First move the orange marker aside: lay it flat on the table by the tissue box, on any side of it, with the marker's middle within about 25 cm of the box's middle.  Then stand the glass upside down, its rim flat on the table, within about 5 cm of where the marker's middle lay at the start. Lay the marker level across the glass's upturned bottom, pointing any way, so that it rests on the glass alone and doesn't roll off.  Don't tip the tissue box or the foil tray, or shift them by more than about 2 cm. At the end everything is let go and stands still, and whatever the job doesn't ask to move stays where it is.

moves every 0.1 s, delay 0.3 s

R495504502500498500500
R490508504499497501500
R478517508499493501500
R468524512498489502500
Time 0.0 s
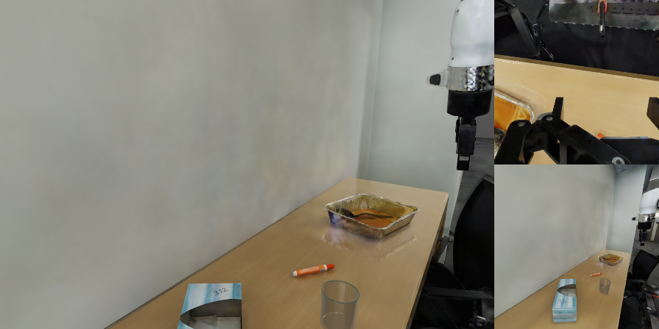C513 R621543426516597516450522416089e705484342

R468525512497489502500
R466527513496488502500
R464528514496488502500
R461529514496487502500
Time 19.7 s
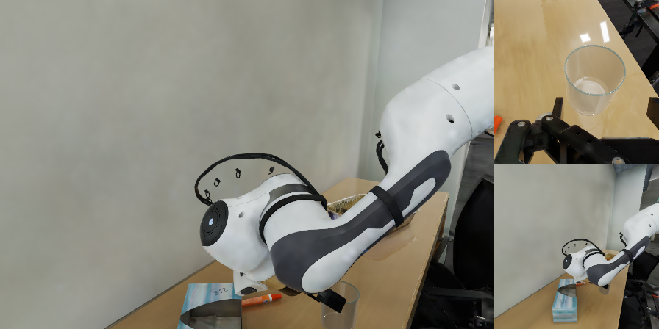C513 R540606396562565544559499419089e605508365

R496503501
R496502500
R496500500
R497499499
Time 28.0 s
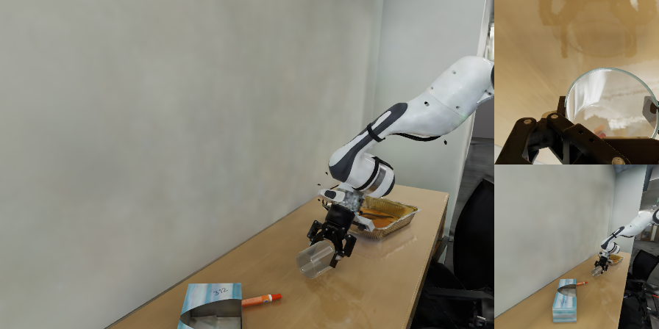C513 R551625459454582466558498419082e639495412

R498502500498498505490
R498502500498498504490
R499501499499498504490
R499501499499498503490
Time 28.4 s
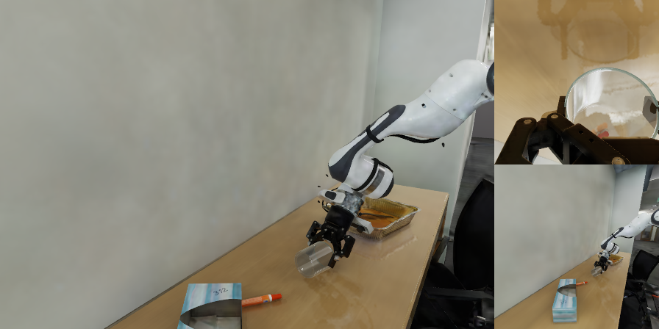C513 R551626460452580465558499418082e639496414

R499500498499498503490
R499500498499498503490
R500500498500498503490
hold
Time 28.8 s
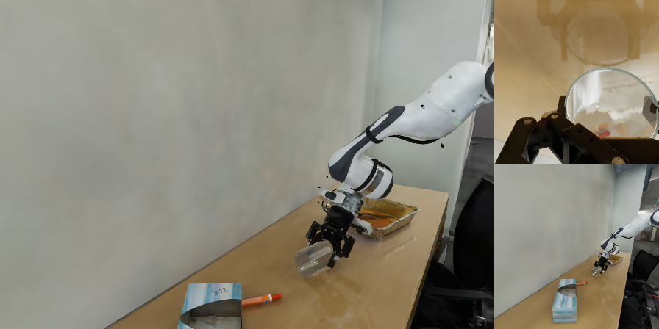C513 R550626461451580464558499419082e639497415

hold
hold
hold
hold
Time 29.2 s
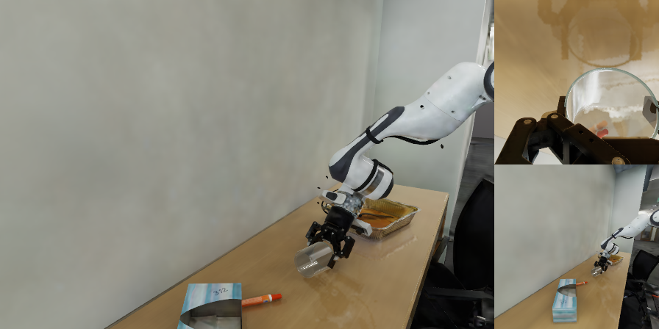C513 R550626461450578463559500420082e639497415

R501500498499500500514
R501500499499500499507
R501500499500500499507
hold
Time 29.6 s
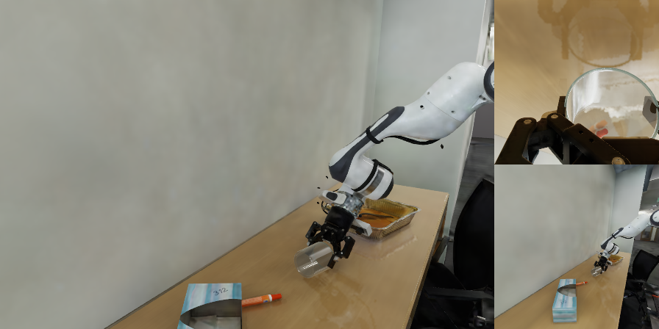C513 R550626460450578463560500420082e639497416

hold
hold
hold
hold
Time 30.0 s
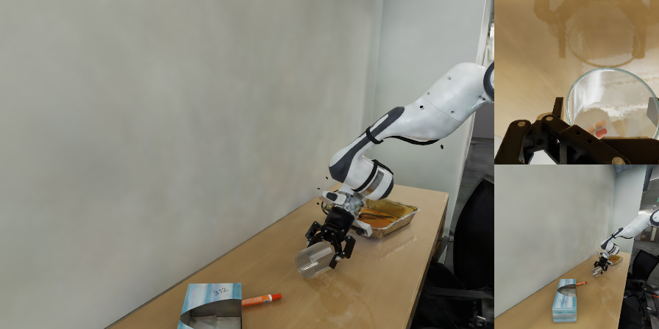C513 R550626460450578462560500420089e639497415

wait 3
R500498500502500498500
R500496500503500496500
R499493500506501491500
R499490500509501487500
R499489499513501483500
R499488497515501480500
R500490497516501479500
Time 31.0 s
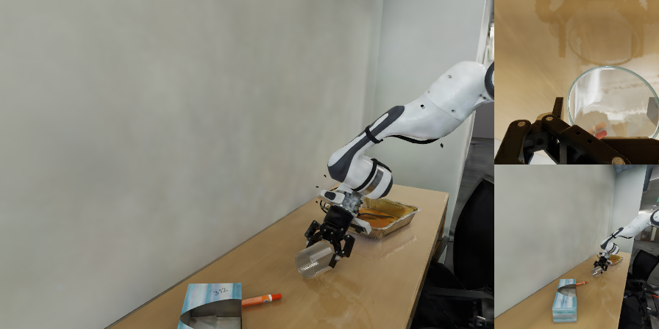C513 R550625460455582465560499420089e638496413

R502492496517502478500
R504494498517502479500
R504496499517502479500
R504497500517502479500
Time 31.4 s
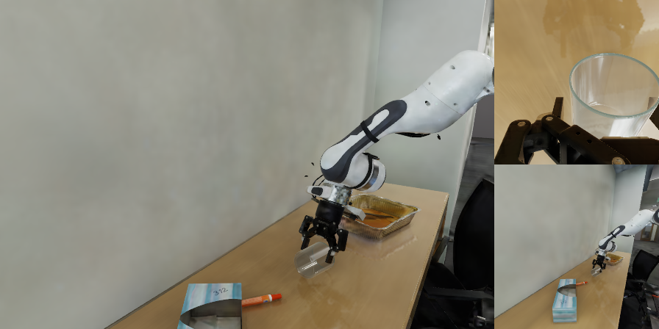C513 R548622460474594479561499421089e633493405

R502498501517502479500
R501498501516502479500
R500499502515502479500
R498501504516502479500
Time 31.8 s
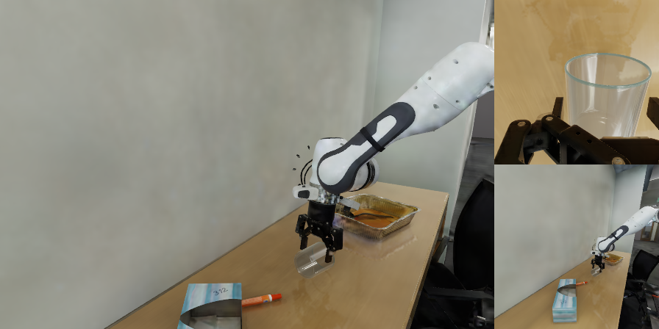C513 R548621458495600496561500421089e628492397

R497504506516502478500
R496506507516502478500
R495507507517502477500
R494508508517502477500
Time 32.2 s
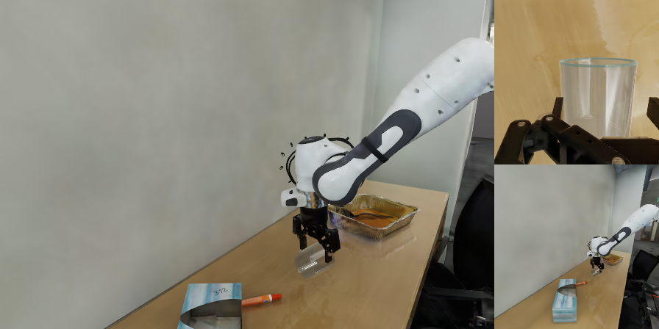C513 R549619457516598512561500421089e622494391

R493509508518502477500
R493510508518501477500
R492512507518501478500
R493510507513501484500
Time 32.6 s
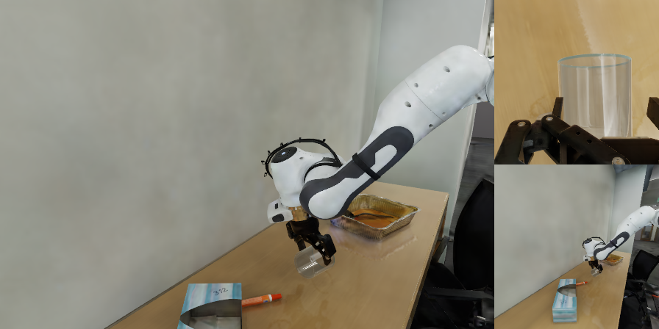C513 R549620456537589527560499420089e614501386

R493510508512501486500
R495509508511501486500
R496507508510501488500
R495507506509501490500
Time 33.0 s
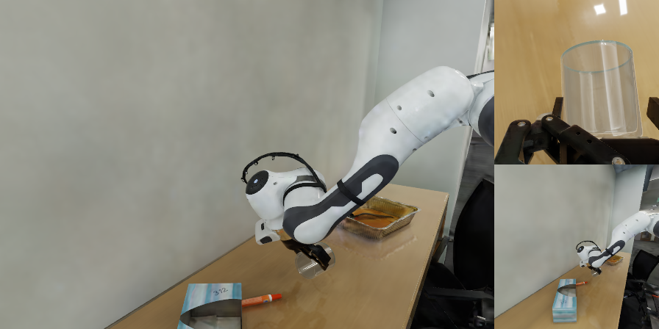C513 R547623456552576538561499420089e605510383

R495507505508501492500
R496505505506501494500
R497503505504501496500
R498502504503501498500
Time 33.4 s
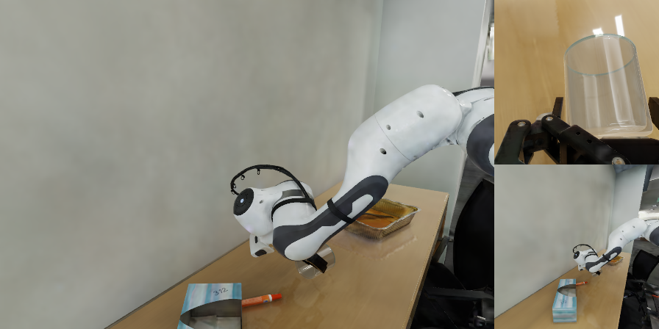C513 R547625457559568544560499420089e600517381

R499500504502501498500
R499500503502501498500
R499501502
R499502502
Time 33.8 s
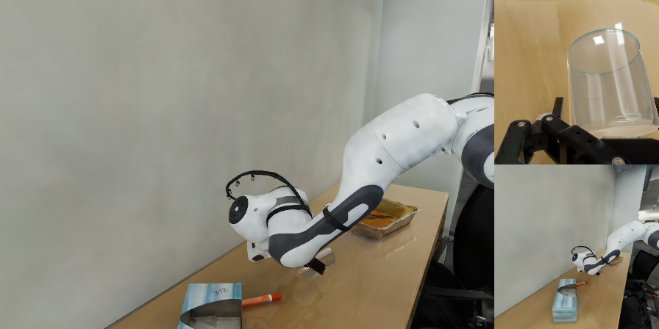C513 R546625457560566545560499420089e599520381

R500502501
hold
hold
hold
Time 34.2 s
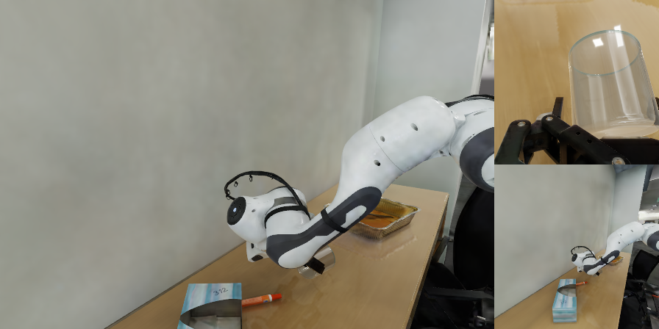C513 R546625458562565545560499420089e598521381

hold
hold
hold
hold
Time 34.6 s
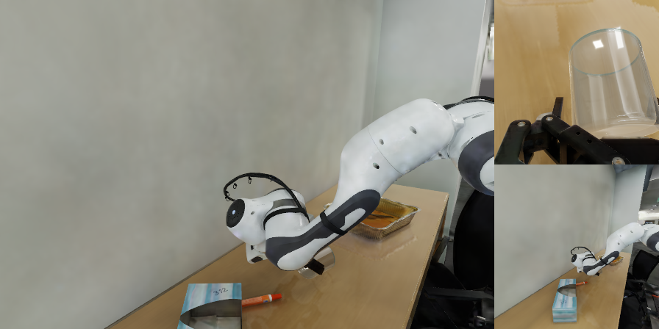C513 R546626458562564546560499420089e598522381

R500500500500500500460
R500500500500500500460
R500500500500500500460
R500500500500500501460
R500500500500500501460
R500500500500500500460
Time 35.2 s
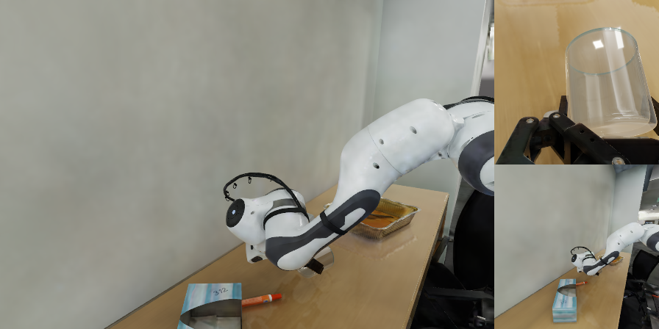C513 R546625458562564546560499420079e598522381

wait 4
R500496500499500501490
R500493500498500502490
R500488499495500506490
R500483499492500510490
R502481498487500516490
R505482496483500520490
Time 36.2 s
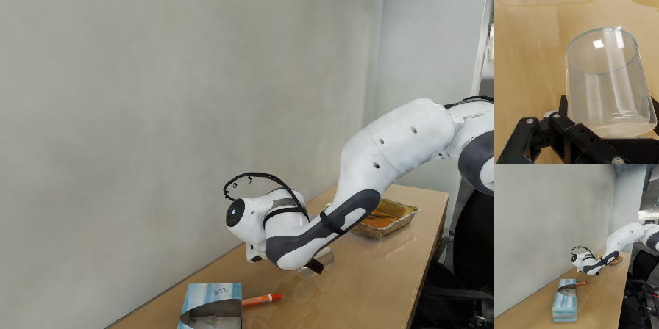C513 R546625458561564546560500420079e599520381

R507484493480500522490
R508485490479499523490
R507486488479499523490
R507487486479498523490
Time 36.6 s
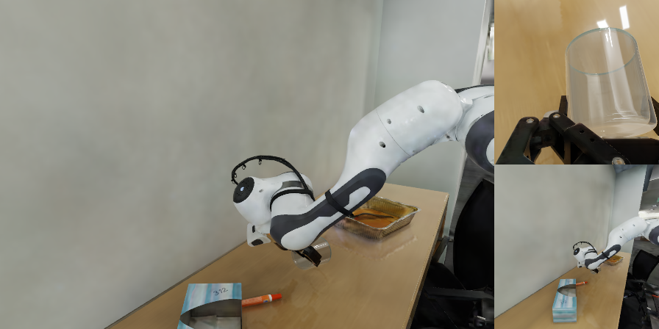C513 R544620460550577539559502419079e604512384

R506489485480498523490
R505490486480498524490
R504490487481498524490
R503490488481498524490
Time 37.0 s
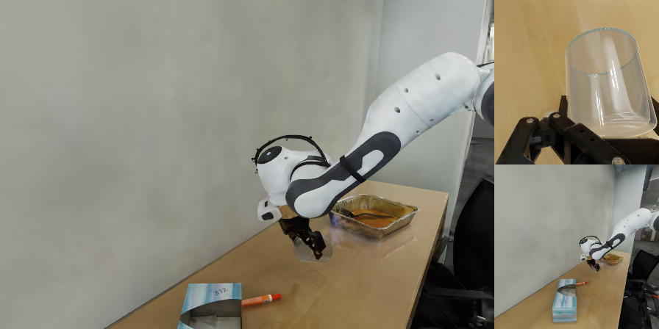C513 R545617460532592524558500419079e614501389

R503491489482498524490
R502492490483498524490
R501493491484498525490
R501494492484498525490
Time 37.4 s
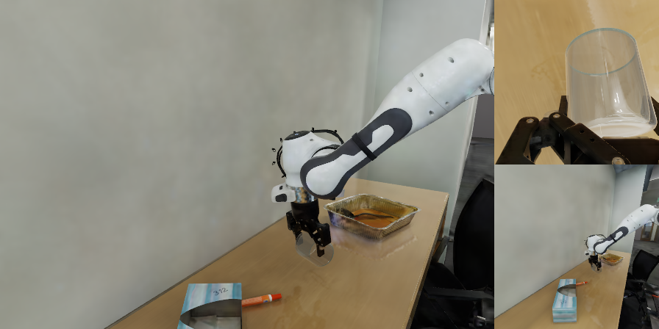C513 R545615459512599506558498418079e623494394

R501495493485498525490
R501495495485499524490
R501496496486499524490
R500497496486499524490
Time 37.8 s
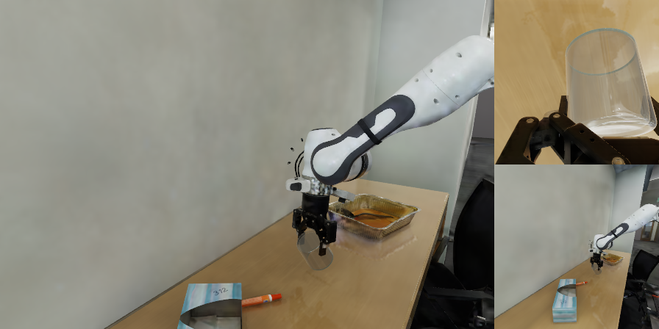C513 R545615457489599487558496419079e630492399

R499498497487499524490
R499500497486500524490
R498503497488499520490
R498505498490499517490
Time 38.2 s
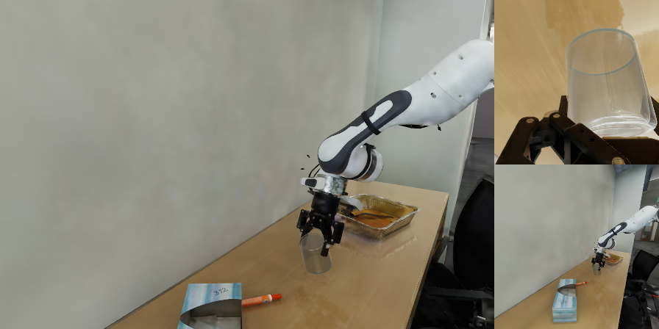C513 R545616457468591472559496419079e635491404

R496506498493499514490
R494505498495499512490
R494504499496499510490
R495502500498499507490
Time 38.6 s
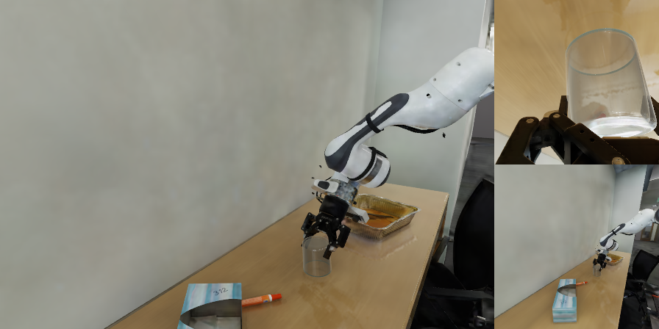C513 R547618456454581463559496419079e638493409

R495502500498499505490
R495502500499499504490
R495502501499499504490
R495502501499500504490
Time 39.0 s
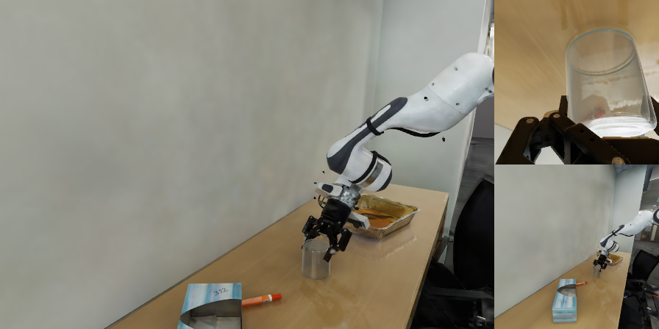C513 R546619456450577460559497419079e639494412

R496502502499500504490
R497501502500500503490
R498501502
R498501501
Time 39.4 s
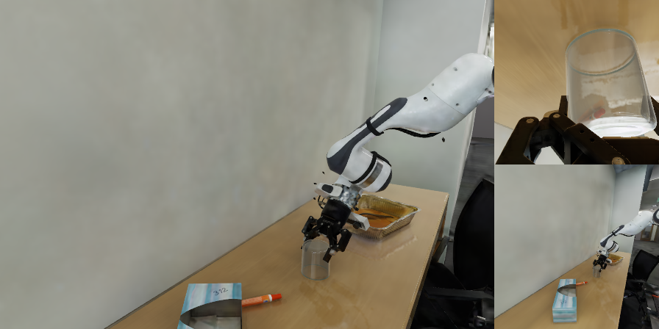C513 R546619456449576460559497419079e639494412

R499501501
hold
hold
hold
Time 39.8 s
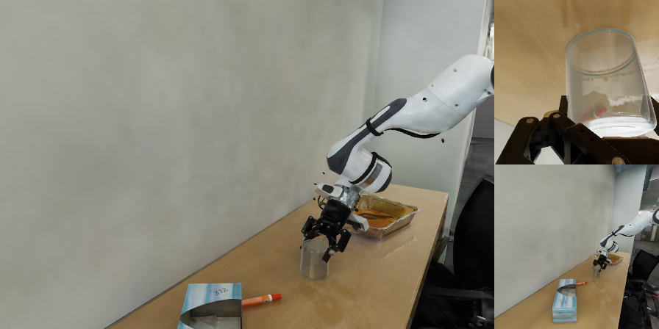C513 R545619456448575460559498420079e639495412

hold
R500501500500500500514
R500501500500500500510
R500501500500500500510
R500501501500500500505
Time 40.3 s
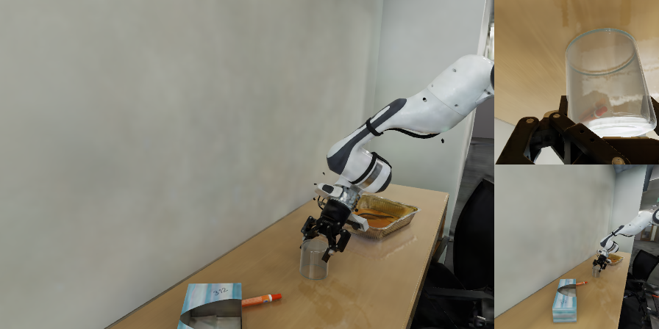C513 R545619456448575460559498419079e639495413

R499498501
R499496502
R499496501
R500497500
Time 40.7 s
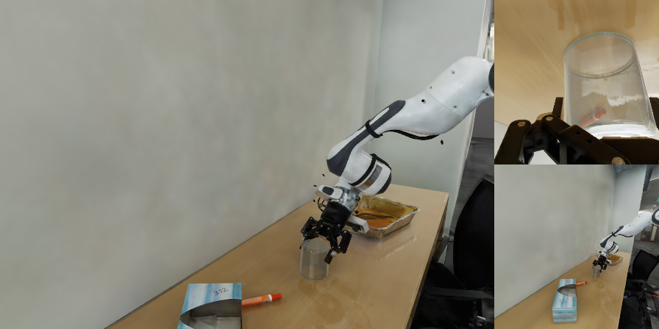C513 R545620456448575459560498420089e639495413

R501498499
R501498499
R501498499
R503494500
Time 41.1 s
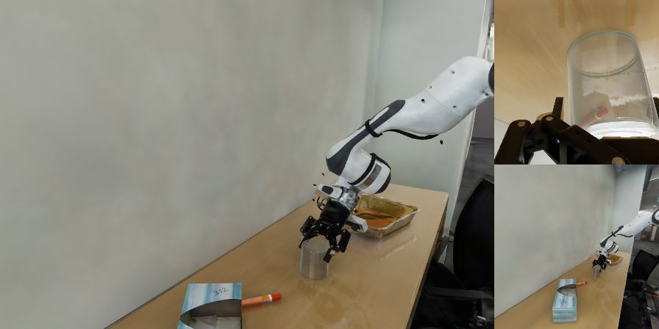C513 R545620456448575460560498420089e639495413

R505491501
R510481505
R515472507
R515465505500500498500
R514461502501501495500
R502465490504503490500
R491470478506505486500
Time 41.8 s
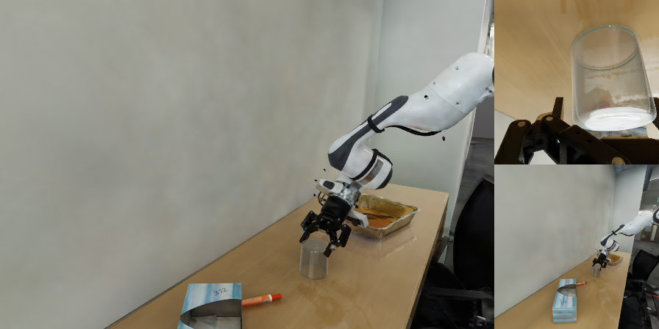C513 R546614459446574461559500419089e641493411

R480481467508507484500
R474491463510508483500
R475497465510508483500
R476503468509509483500
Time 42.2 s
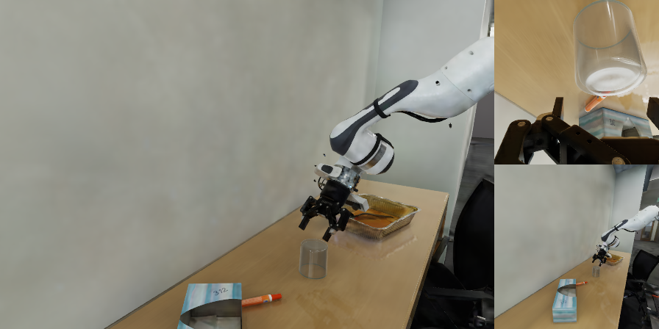C513 R542603457450580466556499417089e642489405

R477507473509510483500
R478509476509510484500
R475512478509509485500
R471515479509509485500
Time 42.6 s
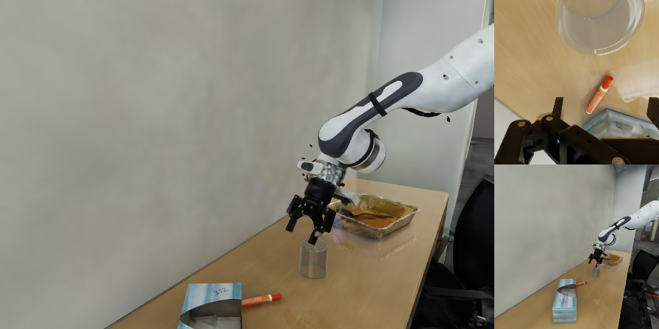C513 R531602445462589476550498413089e638487397

R468519482509509485500
R465524484508509485500
R464528484508509486500
R465531484507509485500
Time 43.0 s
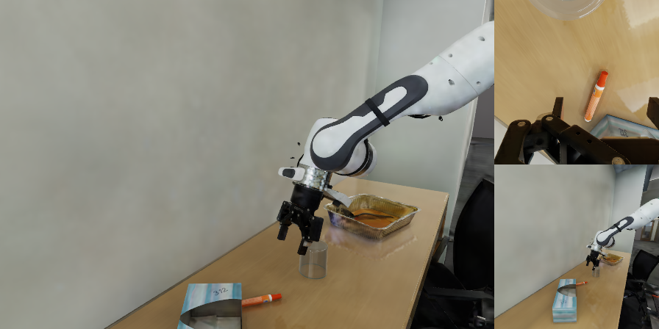C513 R524604436474595485543498410089e631488393

R467535486507509485500
R469536488507508486500
R471535491506507487500
R479527498505505490500
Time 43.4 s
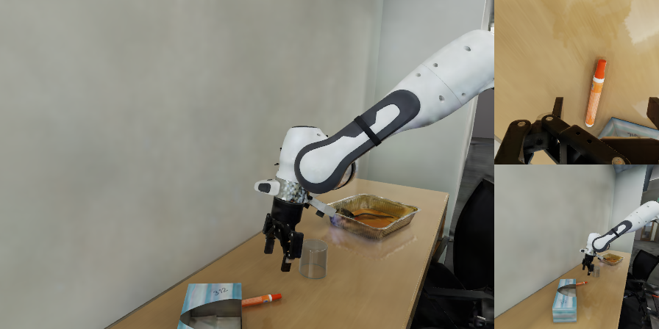C513 R514612427485599492536498407089e622494390

R484525502505504492500
R488523505505504493500
R491521505504503494500
R492519504504503494500
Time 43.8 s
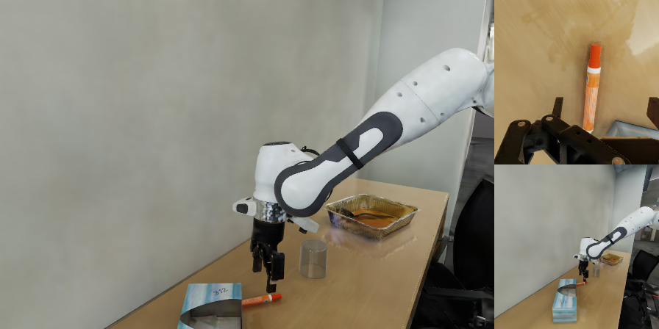C513 R508619423493600495532498405089e613501388

R494517503504502495500
R495513504504502496500
R497512504504502496500
R498511505504502497500
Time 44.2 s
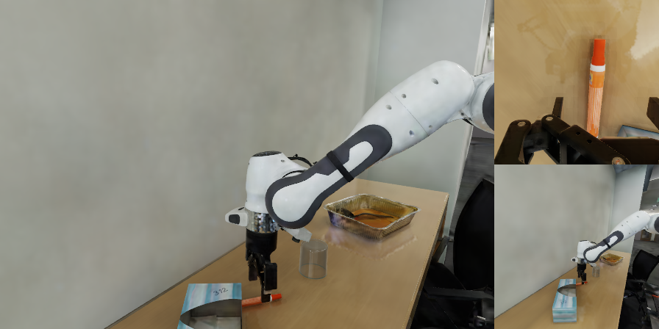C513 R506626422497600496530497405089e609507388

R499512506504501497500
R499512506504501497500
R499510506504501497500
R499508506504501498500
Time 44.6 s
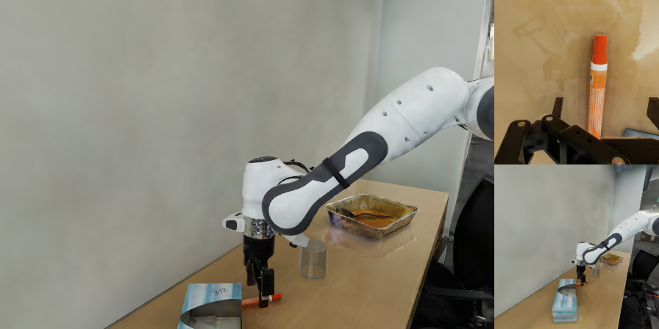C513 R505628422498600496529497404089e607509388

R499505506504501498500
R499504506504501498500
R498503506504501498500
R498503506504501498500
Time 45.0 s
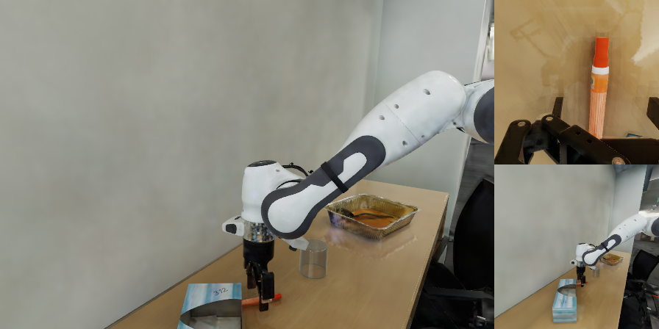C513 R505630422498600496530497405089e606510388

R499503504503501498500
R499503502
hold
hold
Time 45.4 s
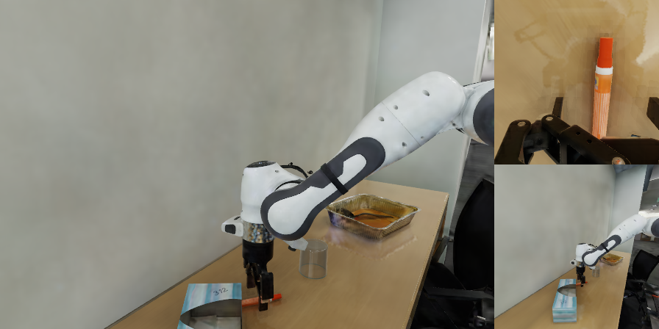C513 R505630423499600499529499404089e606511388

hold
R501499500
R501499500
hold
